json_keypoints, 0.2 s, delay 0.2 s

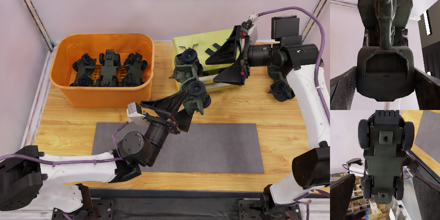R 303 -104 375, 22 92 -32, 8 -34 -94, 84. L 221 -23 340, 88 -42 21, -5 35 94, 78. Camera -183 21 969, 51 2 -86, 1 -100 -1
{"right": {"points": [276.7, -214.9, 412.6, 298.9, -86.6, 423.3, 307.4, -121.8, 326.1]}, "left": {"points": [115.3, 28.1, 315.0, 218.6, -5.7, 385.6, 223.5, -40.0, 293.8]}}

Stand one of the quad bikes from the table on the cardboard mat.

{"right": {"points": [290.5, -260.2, 405.6, 315.6, -131.8, 401.1, 323.0, -179.2, 308.0]}, "left": {"points": [114.2, 32.7, 311.4, 218.0, -7.1, 372.5, 222.1, -31.7, 293.9]}}
